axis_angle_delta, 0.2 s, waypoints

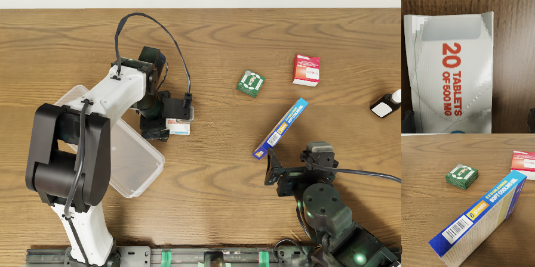R 233 -169 159, 90 11 -42, 8 -99 -9, 94. L 345 133 32, -8 -19 -98, -100 -1 8, 76. Camera 61 34 787, 33 0 -95, 0 -100 0

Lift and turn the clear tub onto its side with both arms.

right position: 0.1 2.2 1.3; rotation: 0.50 0.70 -0.52 6.6
left position: 1.5 0.6 6.3; rotation: 0.18 -0.54 0.82 8.0; gripper: 7.6
